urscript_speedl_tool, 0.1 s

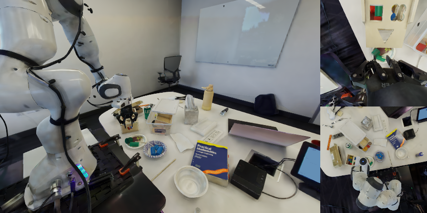R -224 493 723, -2 100 0, 95 2 32, 42. Camera 631, -1 44 90, 100 2 0

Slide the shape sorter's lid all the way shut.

speedl(in_tool([0.104, -0.001, -0.001, 0.00, 0.00, 0.00]), a=5)
rq_move(133)
